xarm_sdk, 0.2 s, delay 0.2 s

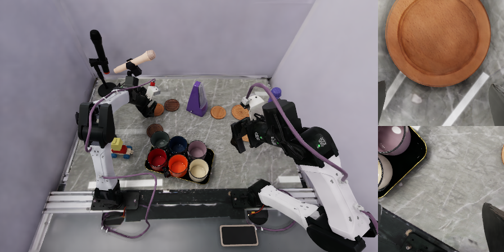R 170 -202 303, 60 36 -71, 51 -86 0, 88. L 478 201 38, 33 -50 -80, -82 -57 2, 88. Camera -124 7 858, 51 -3 -86, -2 -100 2
right.set_servo_cartesian([170.1, -202.3, 303.5, -179.8, -44.6, 30.4])
right.set_gripper_position(844)
left.set_servo_cartesian([477.9, 200.9, 38.0, 178.7, -37.1, -54.3])
left.set_gripper_position(842)

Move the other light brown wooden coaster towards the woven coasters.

right.set_servo_cartesian([170.1, -202.3, 303.3, -179.8, -44.6, 30.4])
right.set_gripper_position(850)
left.set_servo_cartesian([484.2, 192.2, 20.5, 178.4, -37.0, -54.2])
left.set_gripper_position(850)
